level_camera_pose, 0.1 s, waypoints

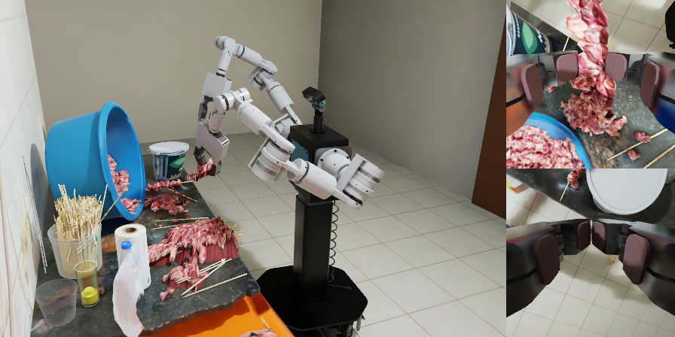R -259 602 2274, -32 94 -13, -69 -14 71, 17. L -219 703 1925, -22 79 58, 65 56 -51, 21. Base. Head 0 30. Camera 1640, 0 34 94, 100 0 0
R435651819468594487431486571017 L445676731478579558565556449021 B500500500 E500500

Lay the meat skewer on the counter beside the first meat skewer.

R435651819469594487431487571016 L435679728475572564555565448020 E500501
